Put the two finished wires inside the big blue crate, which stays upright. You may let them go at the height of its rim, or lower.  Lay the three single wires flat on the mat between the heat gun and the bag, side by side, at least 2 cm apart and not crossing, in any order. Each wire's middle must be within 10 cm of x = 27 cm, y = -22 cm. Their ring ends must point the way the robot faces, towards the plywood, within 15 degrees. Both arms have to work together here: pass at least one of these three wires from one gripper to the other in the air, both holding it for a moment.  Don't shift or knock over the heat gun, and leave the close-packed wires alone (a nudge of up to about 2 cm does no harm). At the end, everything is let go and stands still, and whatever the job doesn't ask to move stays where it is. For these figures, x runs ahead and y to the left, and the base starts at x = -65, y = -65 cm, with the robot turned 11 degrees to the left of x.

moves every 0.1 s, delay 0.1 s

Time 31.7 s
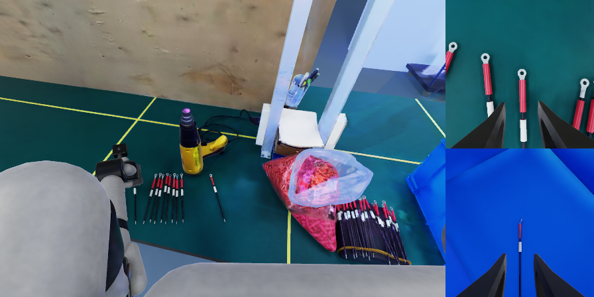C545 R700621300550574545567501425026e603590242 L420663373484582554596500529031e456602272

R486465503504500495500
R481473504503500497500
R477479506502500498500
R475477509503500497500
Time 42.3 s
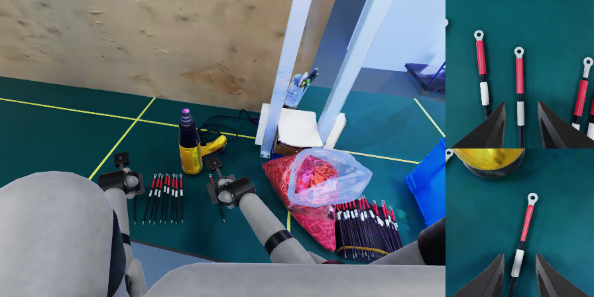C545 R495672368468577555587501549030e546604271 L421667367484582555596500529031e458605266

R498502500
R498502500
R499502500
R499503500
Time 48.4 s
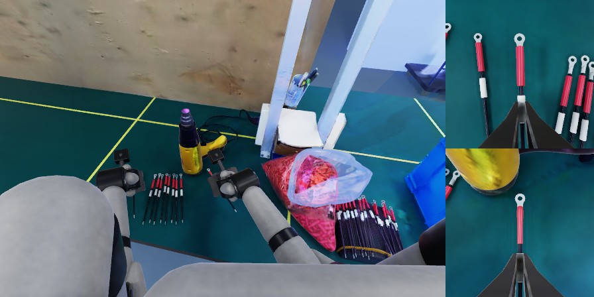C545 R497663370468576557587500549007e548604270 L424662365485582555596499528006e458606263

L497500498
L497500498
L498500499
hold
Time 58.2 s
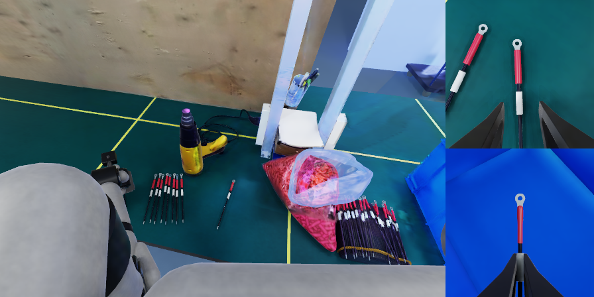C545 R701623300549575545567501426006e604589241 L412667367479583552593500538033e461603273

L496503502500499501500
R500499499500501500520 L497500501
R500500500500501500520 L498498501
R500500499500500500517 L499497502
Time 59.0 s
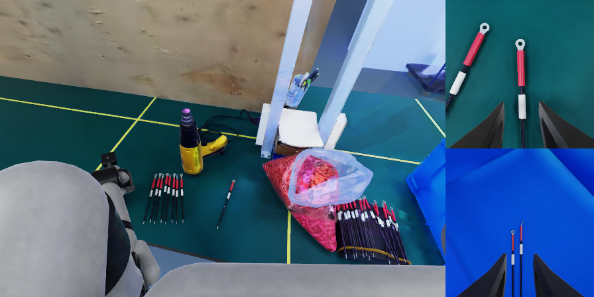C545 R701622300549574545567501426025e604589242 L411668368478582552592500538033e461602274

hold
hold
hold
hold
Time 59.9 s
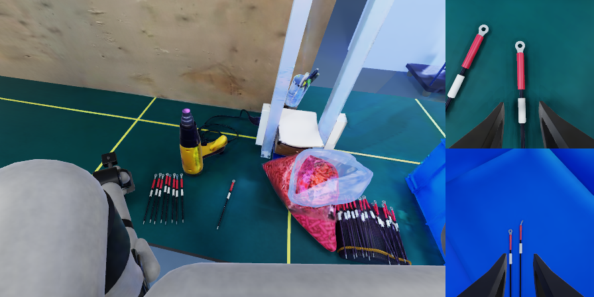C545 R701623300549574545567501426025e604589241 L411670368478582552592500538033e461602275

L500505500
L500503500
L500503500
L500503500
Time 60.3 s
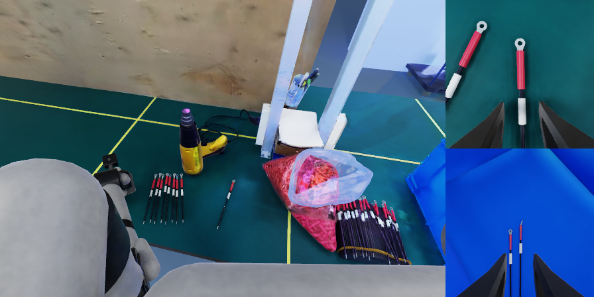C545 R701623300549574545567501426025e604589241 L411671368478582553592500538033e461602275

L500504500
L500503500
L500503500
L500503500
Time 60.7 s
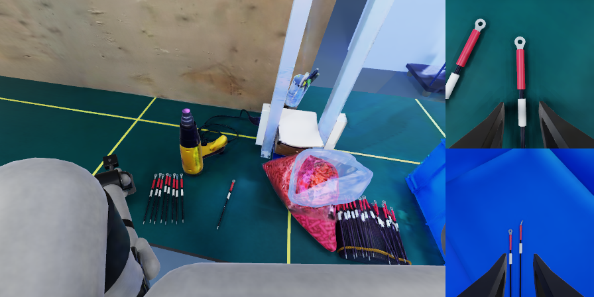C545 R701623300549574545567501426025e604589241 L411672368478582553592500538033e461601275

L500504499
L500505498
L500500500
L500500500500500500500
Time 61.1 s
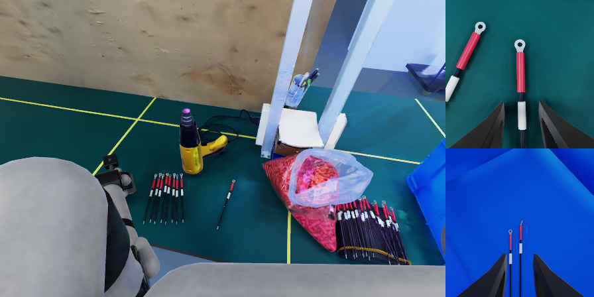C545 R701623300549574545567501426025e604589241 L411672369478582553592500538033e461601276

hold
hold
L500501499500500500467
L500501500500500500467
L500500500500500500480
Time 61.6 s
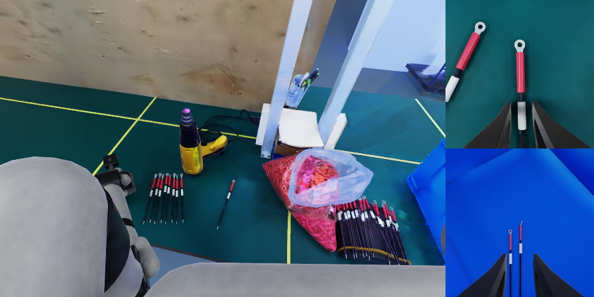C545 R701623300549574545567501426025e604589241 L410672369478582553592500538006e461601276

L500501499500500500494
L500501499500500500494
L500500500500500500494
L500493500
L500488500
L503477499
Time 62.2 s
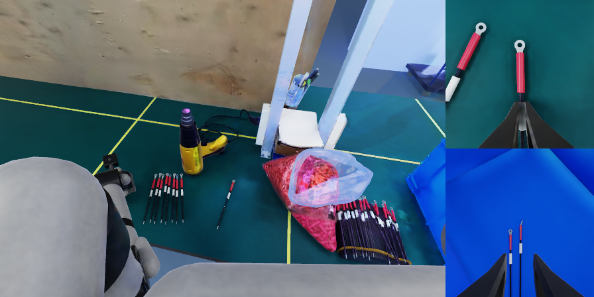C545 R701623300549574545567501426025e604589241 L410669370477582553592500539006e461602275

L507473496
L506485496
L506498498
L504504498
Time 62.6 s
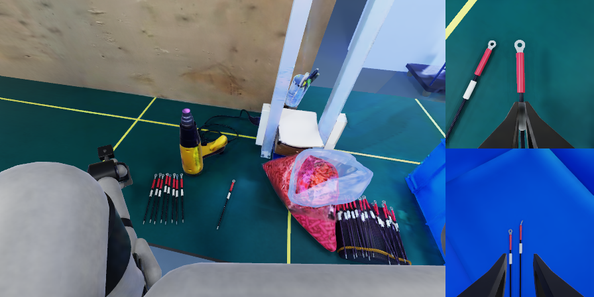C545 R701623300549574545567501426025e604589241 L410661369476581554592501539006e462603273

L504503499
L504503500
L504503500
L503502499
L502501499
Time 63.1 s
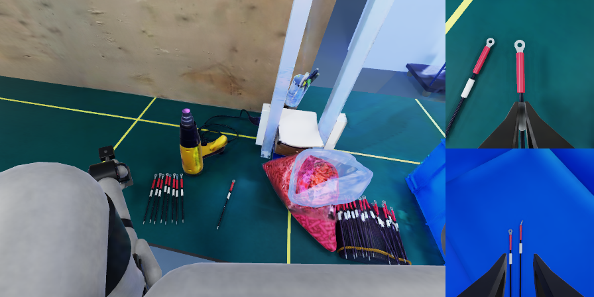C545 R701623300549574545567501426025e604589241 L411662369477581553592501539006e462603273

L502501499
hold
hold
hold
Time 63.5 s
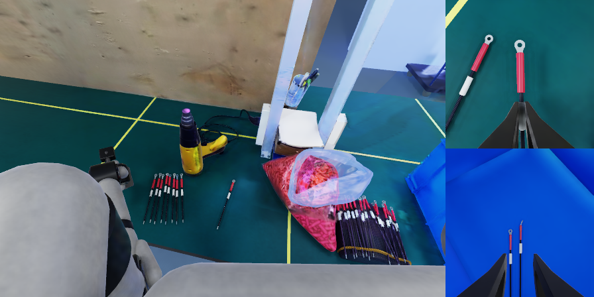C545 R701623300549574545567501426025e604589241 L411663368477582553592501539006e462604271

hold
R496488501501500499500 L515498497500505500494
R492477502502500497500 L529498493500509500494
R491473502503501497500 L531500490500510500494
R488477503503501497500 L527502485499509500494
R484479503503501498500 L528499485499510501494
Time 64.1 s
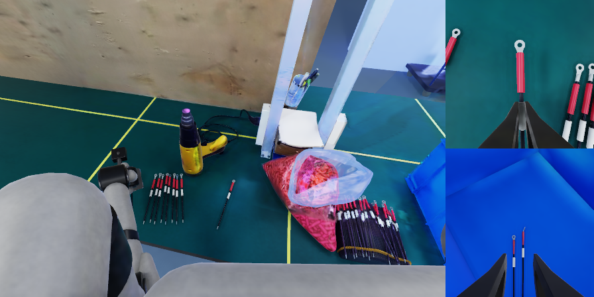C545 R698613301553570548567500426025e602590240 L424662366485582556596500527006e464607265

R483475505503500497500 L533498488500512501494
R490485502 L519500491499507501494
R486490506501500499500 L517500490499507501494
R480490509501499500500 L524497490500509501494
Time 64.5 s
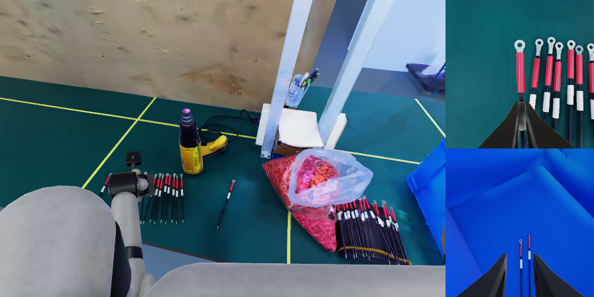C545 R693607303555567550567500426025e600593240 L434661362492582557599500515006e463609257

R475484514502498499500 L534497489500512501494
R486487508 L519501490499507501494
R484495509501499500500 L517500490499507501494
R479499512 L524497491500509502494
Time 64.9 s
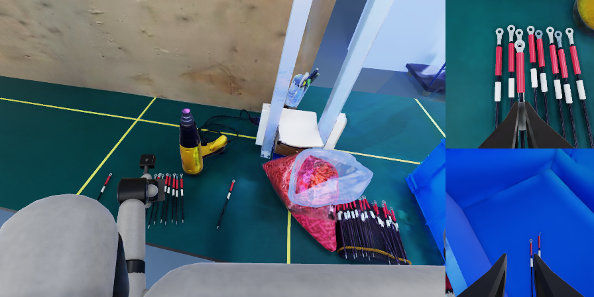C545 R686602308555565552569500428025e597595242 L446661359499582557600499503006e462610251

R473497518500498500500 L534497489500512501494
R481498514 L519500491499507501494
R481499512501498501500 L516500493499508502494
R477500514500498501500 L525498495500511502494
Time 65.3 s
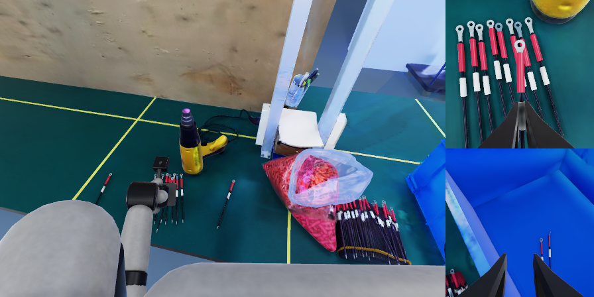C545 R678602312554565553570500429025e593598244 L457660356506582557600499490006e461610247

R471499520500497501500e491506506 L534497494500513501494
R471499520500497500500 L530499497500510502494
R472499518500498500500 L530498501501507502494
R472500519500497501500 L531498503501506501494
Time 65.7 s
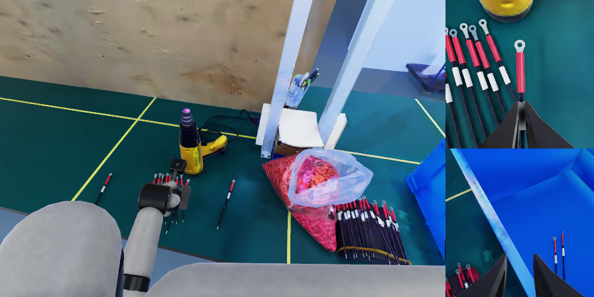C545 R667601320552565556573500432025e590600246 L473660353516582554597498475006e459610247

R473499518 L528498510501503502494
R473499517500498500500 L528497517501502502494
R472500517500497500500 L530497520
R483500509 L516497515
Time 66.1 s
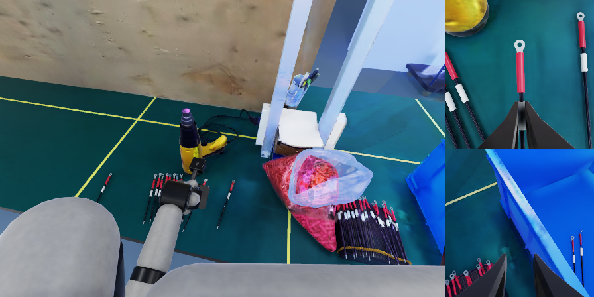C545 R657601327549565558576501435025e585602250 L486660357518582554596498471006e463610251

R482500509 L515501516501500501494
R477501512500499500500 L520505519501501502494
R470501518500497500500 L528505523
R470501515500496500500 L518507518
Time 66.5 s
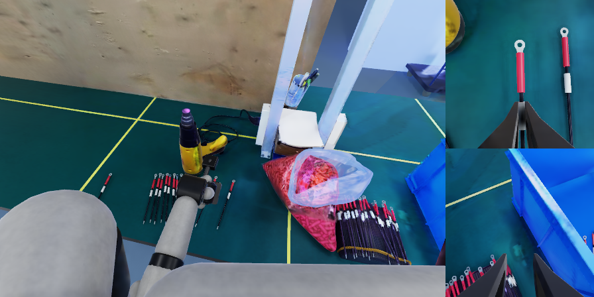C545 R648602333548564560578501437025e580604253 L496663362519583553595498469006e468610256

R468502515499496501500e480506512 L503514511
R472503512499496501500e482505511 L496517503
R469504514500494503500 L495514502
R467504514500494503500 L495508504
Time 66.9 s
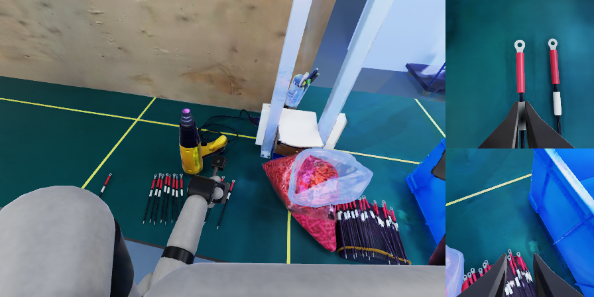C545 R637603338544565562581501442025e575606256 L498668364519582554595498469006e471609260

R470505512499495503500 L495507503
R471506509498495502500 L495503503500500502520
R470507509498495501500 L494501503501500502520
R471507509499495502500 L494500503501500502517
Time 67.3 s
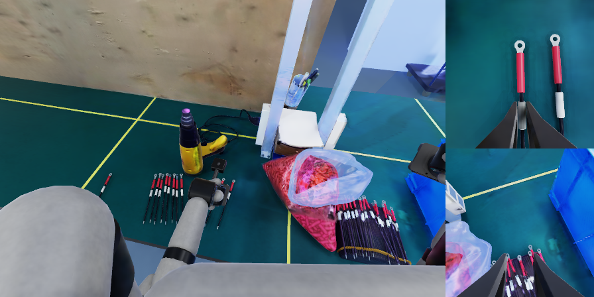C545 R624605344535567566586504450025e571607257 L499670364519582553595498469023e472609260

R472509506498496502500 L494499503
R469509507498495502500 L494499503
R469508508498494502500 L494499503
R473508506498495502500 L493488501
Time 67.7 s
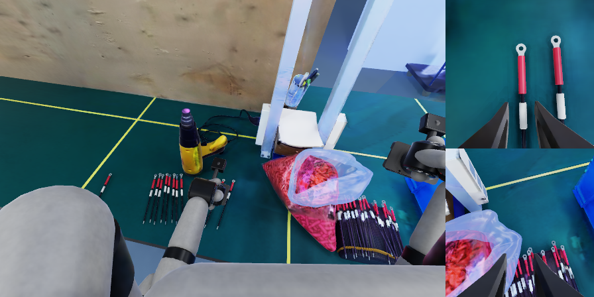C545 R612608348528568567590506456025e567609257 L498670364519582554595499469025e471609260

R469509507498495502500 L493477499
R471508507498495502500e486502501 L496474500
R475507506499496501500 L488482494500499499500
R471507508499495502500 L477489486
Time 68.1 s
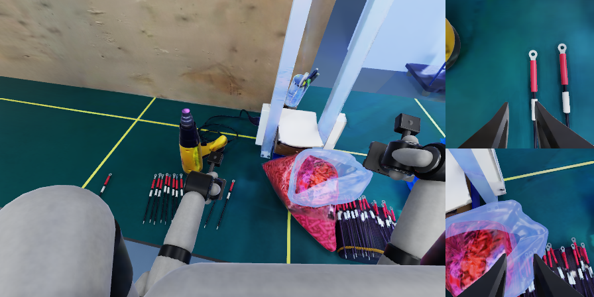C545 R602611351523570567592507462025e563609257 L494662364517582554595501469025e469609258

R468508508499494503500 L470489484500499499500
R473507507499495502500 L467499480499498500500
R474508507499495501500 L469502480
R472509508498495501500 L467502482499499499500
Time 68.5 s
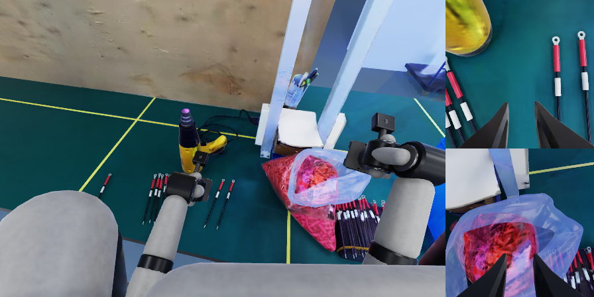C546 R586614355513571569595510471025e557611258 L478660360515582556596501472025e460610253

R484507505e489500503 L480501489
R483507505499498501500e488500503 L481500491499499499500
R475507507500496503500 L476499491500498498500
R468509509499494503500 L463499490500497499500
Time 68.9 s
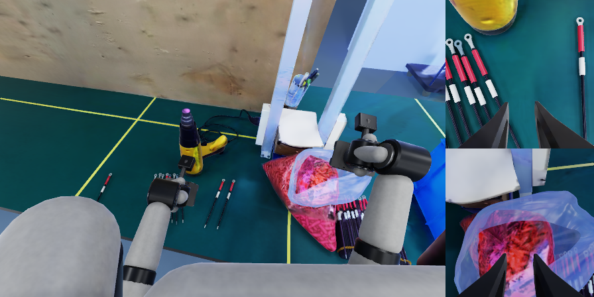C545 R581616357509572569596511475025e557610258 L470658356514582556597501475025e458609248

R483507505499497501500 L480502492e487497492
R483507505499497501500 L483501494500499499500
R478508507499496501500 L474500495500498499500
R471512509498494502500 L462500494500496500500
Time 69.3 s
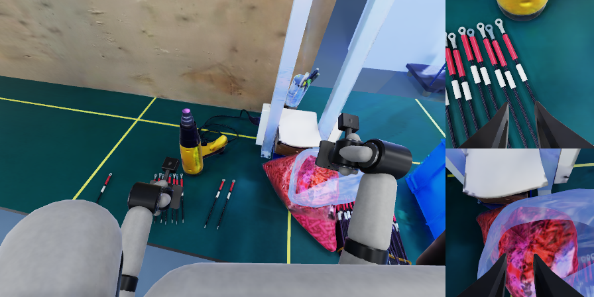C545 R572619360503573569597513482025e554610259 L458659354512582556598500478025e453608246

R484508505499497501500 L480500496
R485508505498500502500e484498505 L483502495500499499500
R480510507497501504500e476497509 L476502496500498498500
R468514508496498508500 L462502495499496499500
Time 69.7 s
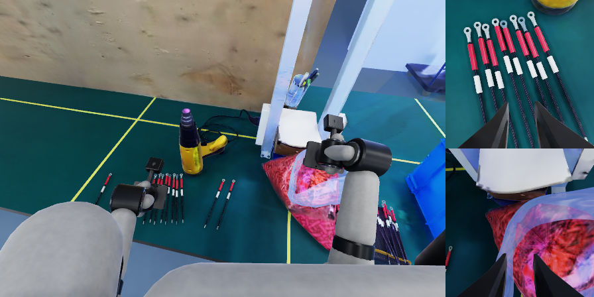C545 R564622363500574567597516483025e551609260 L447658354510581557598501482025e450607244

R481509504497499505500 L479503496
R492504501e495498503 L496502498500500499505e497499499
Re500499501 L505501500500501499505e500500499
Re502500501 L504501499e500500499
